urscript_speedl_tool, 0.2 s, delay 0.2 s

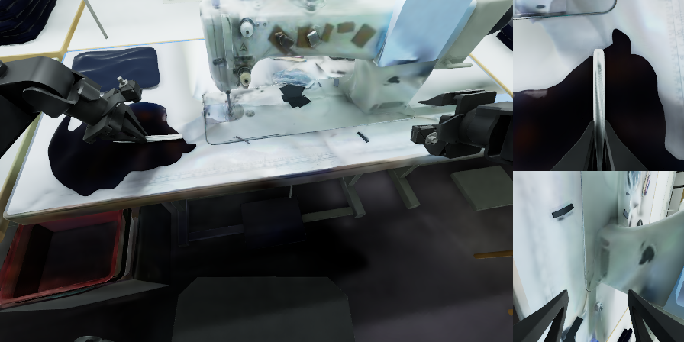R 331 337 315, -20 62 76, -11 -79 61, 59. L -251 396 313, 49 87 6, 12 0 -99, 9. Base. Camera 420, 0 87 50, 100 0 0

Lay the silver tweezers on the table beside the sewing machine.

speedl(in_tool([0.000, 0.000, 0.000, 0.00, 0.00, 0.00]), a=5) # right
rq_move(104) # right
speedl(in_tool([0.025, 0.001, -0.006, -0.06, 0.04, -0.08]), a=5) # left
rq_move(247) # left
set_base([0.000, 0.000, 0.00])
